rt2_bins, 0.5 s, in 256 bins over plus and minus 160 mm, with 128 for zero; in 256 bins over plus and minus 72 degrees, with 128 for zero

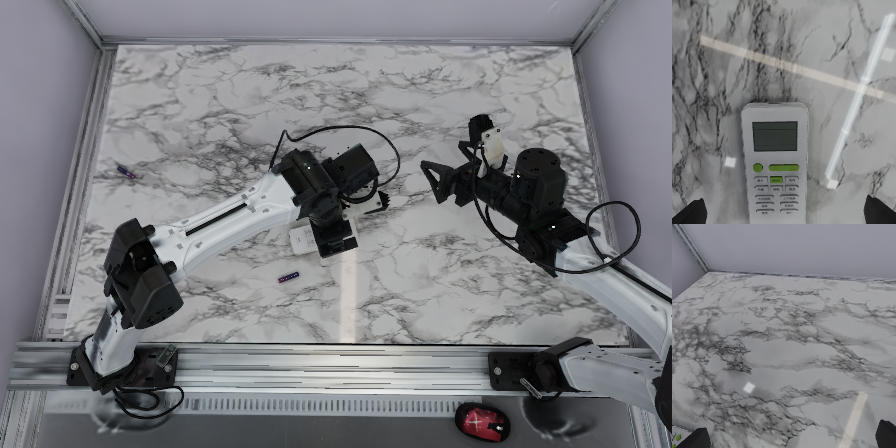R 368 -200 167, 70 60 -39, 53 -80 -27, 95. L 265 -1 80, 4 -15 -99, -96 -29 1, 89. Camera 20 -7 863, 30 0 -95, 1 -100 0

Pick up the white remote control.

0 128 128 128 128 128 128 0 135 126 98 127 127 127 19
